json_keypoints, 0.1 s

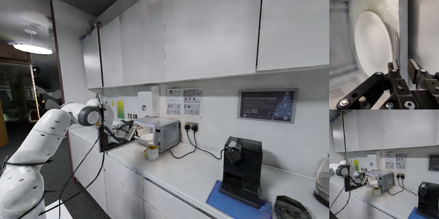R 777 218 94, 79 -10 -61, -60 8 -79, 22. Camera -7 -703 540, 80 59 -13, 59 -81 -2
{"arm": {"points": [682.3, 229.9, 166.9, 789.3, 215.9, 110.6, 764.3, 219.4, 77.5]}}

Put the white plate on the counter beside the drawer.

{"arm": {"points": [719.6, 232.3, 155.0, 824.0, 219.6, 93.8, 797.6, 222.8, 62.1]}}
